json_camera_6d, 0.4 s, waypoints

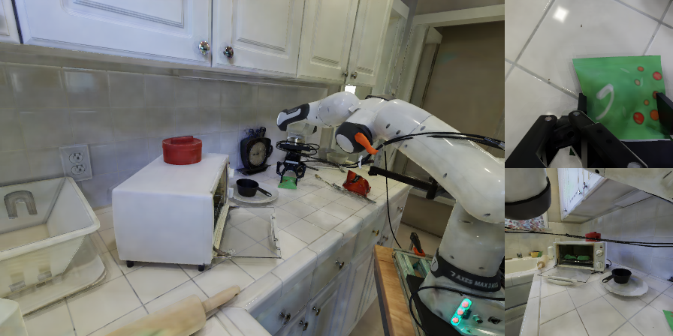R 171 75 1163, -19 97 -16, -95 -14 26, 66. Camera 435, 6 -95 -31
{"arm": {"position": [0.171, 0.075, 1.163], "rotation": [-0.234, -0.203, -0.951, -0.954, -0.142, 0.265], "gripper": 0.066}}

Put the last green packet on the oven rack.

{"arm": {"position": [0.172, 0.046, 1.153], "rotation": [-0.235, -0.201, -0.951, -0.952, -0.148, 0.267], "gripper": 0.026}}
